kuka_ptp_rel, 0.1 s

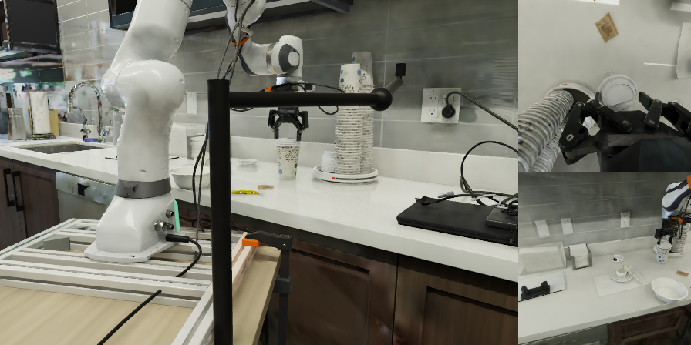R joints -37 19 13 -108 -5 127 4, 565 -258 138, -1 2 -100, 42 91 1, 84. Camera -797 -399 283, 97 17 -19, 18 -98 0

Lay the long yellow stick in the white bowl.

PTP_REL {A1 -0.39, A2 -1.99, A3 -0.13, A4 -1.57, A5 1.56, A6 -0.86, A7 1.13}
GRIP(83.3)
